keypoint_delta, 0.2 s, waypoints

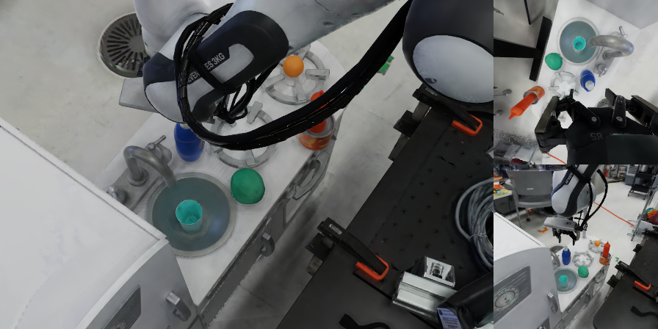R -98 922 508, 1 100 -2, -98 1 20, 76. Camera 1077, 0 92 40, 100 0 0

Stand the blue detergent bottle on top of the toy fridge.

R494506501501502504492499507
